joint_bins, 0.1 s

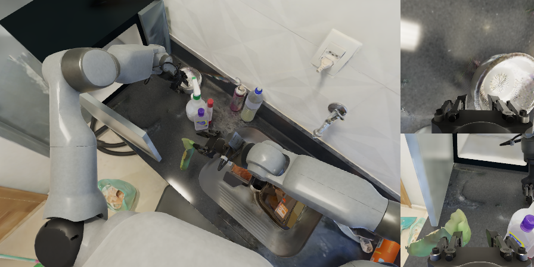R joints -127 -46 85 124 89 -18 -4, 377 92 178, 17 74 -65, 98 -17 6, 42. L joints 128 70 -41 -67 113 12 -32, 646 255 30, 26 -20 -94, 96 -8 28, 38. Camera 123 -26 935, 34 14 -93, 37 -93 0

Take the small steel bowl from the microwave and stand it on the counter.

128 128 128 128 128 128 128 119 126 127 129 126 128 128 127 114
